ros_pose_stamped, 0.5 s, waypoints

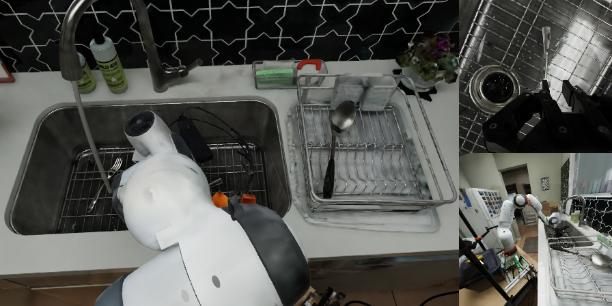R 539 -279 144, -8 -21 -98, -94 33 0, 26. Camera 164 -28 1009, 34 -40 -85, -76 -66 0
pose: {position: {x: 0.5389, y: -0.2786, z: 0.1442}, orientation: {x: 0.576, y: -0.810, z: 0.063, w: 0.092}}
gripper: {position: 0.0264}

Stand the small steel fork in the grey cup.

pose: {position: {x: 0.5361, y: -0.2975, z: 0.0501}, orientation: {x: 0.575, y: -0.810, z: 0.063, w: 0.092}}
